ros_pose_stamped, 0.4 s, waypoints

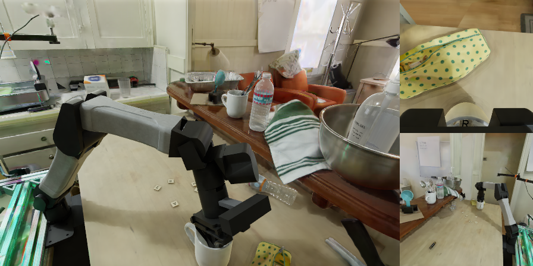R 313 -380 63, 1 -49 -87, -100 -5 1, 16. Camera 125 -590 488, 48 74 -47, 85 -53 3
pose: {position: {x: 0.3131, y: -0.3799, z: 0.0633}, orientation: {x: 0.703, y: -0.664, z: 0.180, w: 0.179}}
gripper: {position: 0.0158}

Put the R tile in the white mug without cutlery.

pose: {position: {x: 0.3118, y: -0.3800, z: 0.0702}, orientation: {x: 0.700, y: -0.665, z: 0.186, w: 0.180}}
gripper: {position: 0.0086}
